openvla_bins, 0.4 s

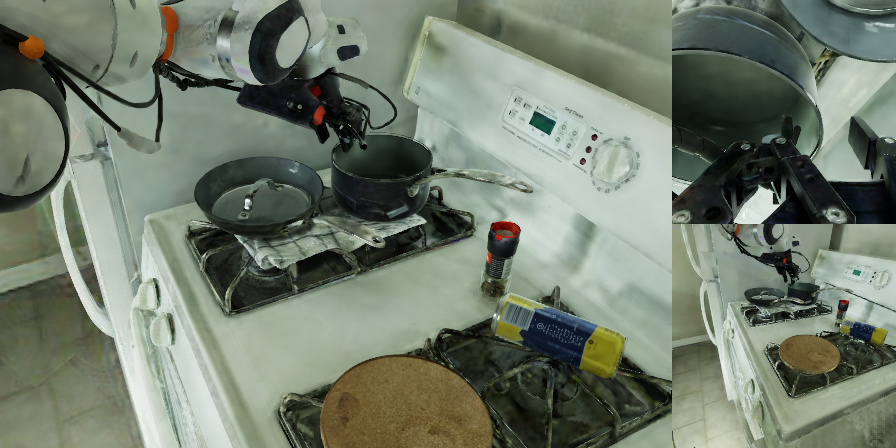R -1 -138 989, 24 57 79, -79 -36 50, 46. Camera 594, 0 -81 -58

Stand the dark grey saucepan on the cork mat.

131 134 137 128 128 128 132
